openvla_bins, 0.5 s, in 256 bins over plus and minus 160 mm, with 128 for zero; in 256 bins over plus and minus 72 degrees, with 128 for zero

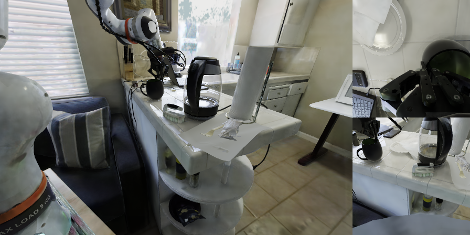R -86 -211 845, 17 87 47, -91 32 -26, 6. Camera 579, 2 -91 -42

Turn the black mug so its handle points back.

109 122 140 129 59 97 0
